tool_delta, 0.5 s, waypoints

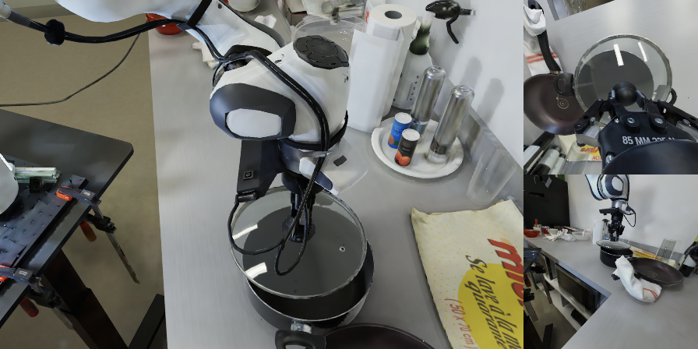R 62 633 450, -3 100 -3, 4 4 100, 48. Camera 813, 0 75 67, 100 0 0

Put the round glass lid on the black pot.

R475485499495497497460
